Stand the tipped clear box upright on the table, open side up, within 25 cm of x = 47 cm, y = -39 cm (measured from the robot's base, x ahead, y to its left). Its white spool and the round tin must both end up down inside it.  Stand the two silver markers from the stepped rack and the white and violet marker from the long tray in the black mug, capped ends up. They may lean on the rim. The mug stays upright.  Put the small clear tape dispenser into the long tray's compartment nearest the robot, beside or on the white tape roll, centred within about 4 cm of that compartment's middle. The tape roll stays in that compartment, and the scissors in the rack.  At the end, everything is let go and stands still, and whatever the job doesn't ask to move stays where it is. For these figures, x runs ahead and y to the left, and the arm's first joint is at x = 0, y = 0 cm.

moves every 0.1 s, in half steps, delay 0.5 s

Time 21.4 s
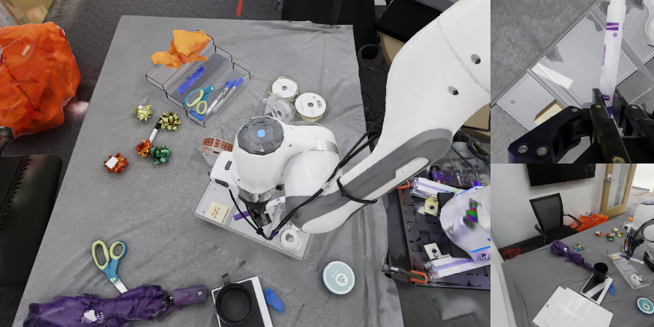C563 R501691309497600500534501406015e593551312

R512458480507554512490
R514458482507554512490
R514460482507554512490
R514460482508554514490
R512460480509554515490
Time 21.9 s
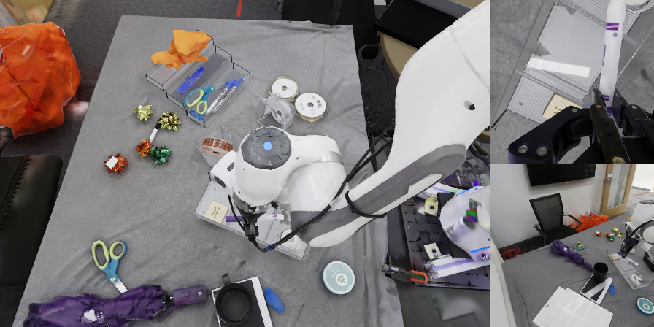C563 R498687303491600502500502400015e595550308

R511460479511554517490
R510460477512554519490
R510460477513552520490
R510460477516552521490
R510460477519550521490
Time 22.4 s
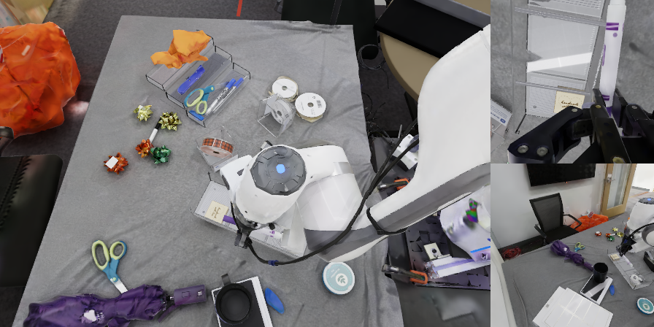C563 R496681298485598510467504406015e598547303

R506456478522550521490
R499454476527546522490
R494454476531544524490
R490456475535540526490
R486460475538538529490
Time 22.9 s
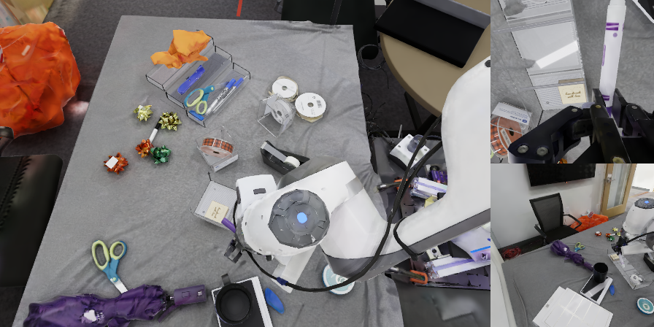C563 R494676291477595523438504422015e601546298

R480466475540534529490
R476470473545532529490
R472472474546528527490
R470474470548526529490
R467472470548524529490
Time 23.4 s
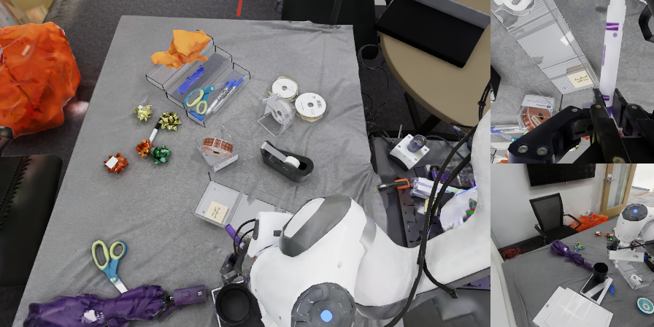C563 R494670285474587542421506439015e602546292

R467472470549524530490
R466474469548524529490
R467476467546522527490
R471494469538518523490
R474510472530514520490
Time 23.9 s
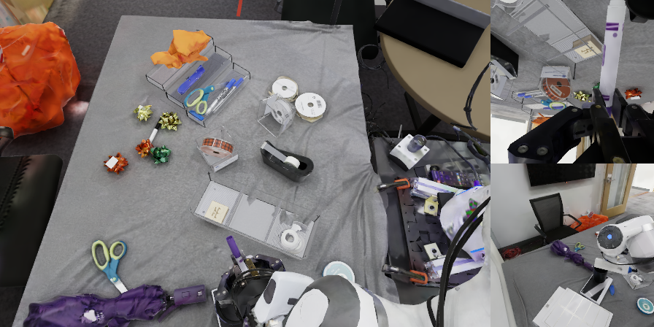C563 R493665278471568568410506456015e599552280

R480526478521508514490
R484536482513506510490
R489538483509504508490
R492540483508504507490
R498540481506504505490
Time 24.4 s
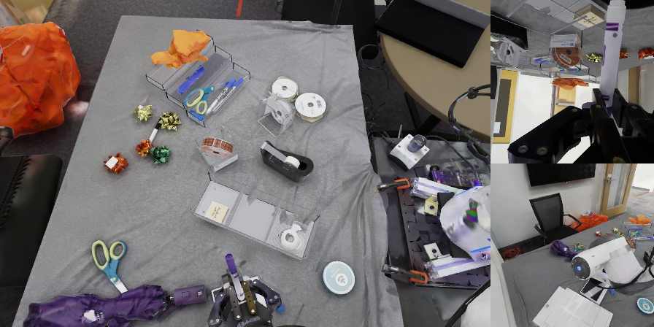C563 R491664270474544586405502470015e592565266

R501544479505504504490
R502540480504504505490
R504534482504504505490
R503528485502504503490
R503522488502504503490
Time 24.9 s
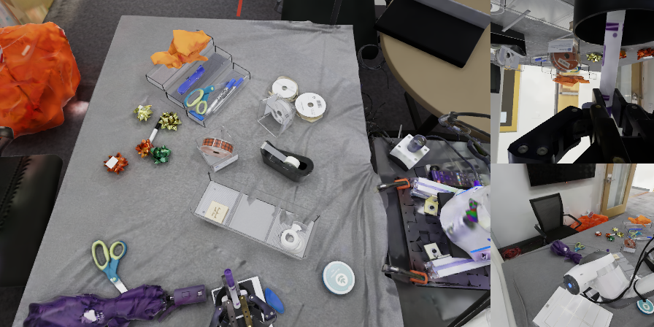C563 R490674266473539588405501470015e588574259

R501510492502504503490
R501502494502506503490
R500498497500504503520
R502498499500504503520
R503498500500504503520
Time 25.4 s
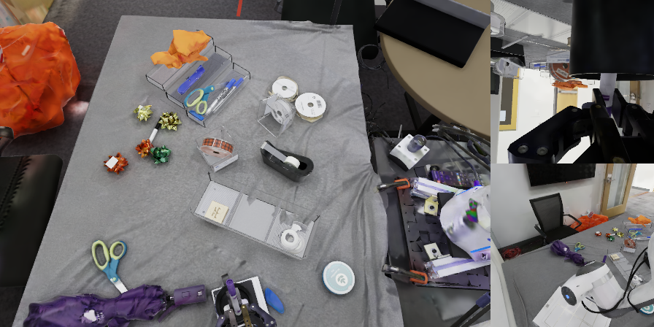C563 R490682262473538588405501470015e586580256

R503498500500504503512
R503496500
R503496500
R505482491
R507470479
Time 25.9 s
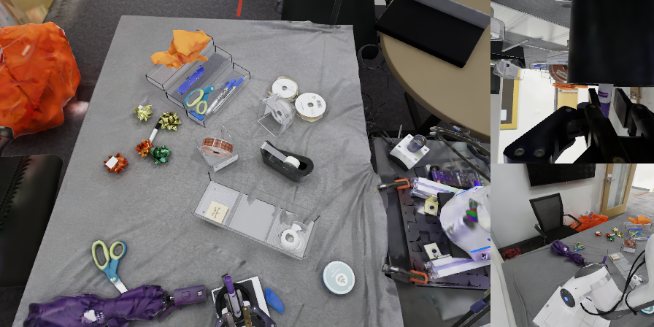C563 R490683262473538589405501470028e586582255

R510456470496498498500
R513442465494494495500
R518432468484486489500
R522424476477480483500
R526424485468474479500
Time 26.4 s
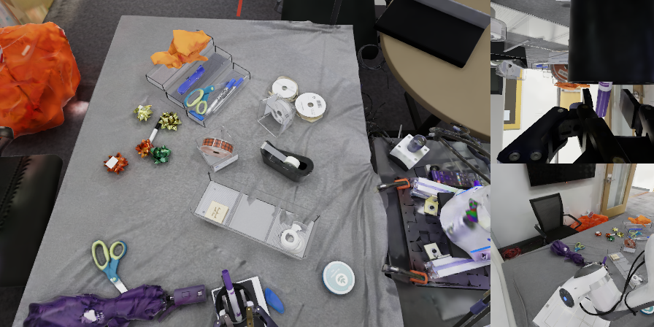C563 R491682261474537589404499472035e586581255

R530426497462468477500
R535430503460466475500
R541432507459464476500
R545436506460466475500
R546440504462466477500
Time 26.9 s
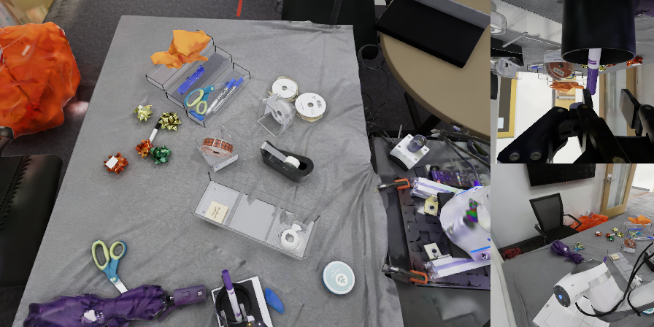C563 R491672253470545584406500466035e590574258

R544452504470470480500
R541464507475474484500
R536484507484480489500
R533496507491486492500
R528504506495490494500
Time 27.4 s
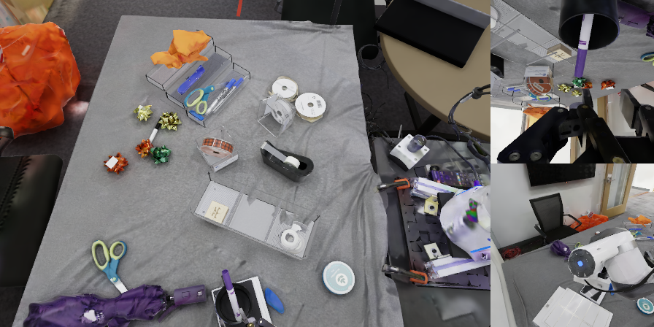C563 R492660250464568564413500450035e598557271

R524506504496492495500
R519506505496492495500
R518504507496492495500
R516500508498494497500
R512496506
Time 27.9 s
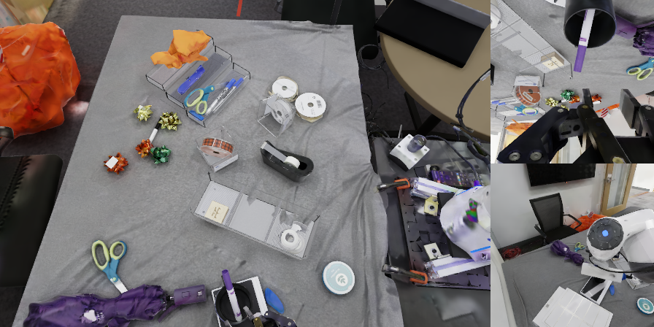C563 R494655250462575554417499444035e604549279

R508496504
hold
hold
R497504500
R496504498
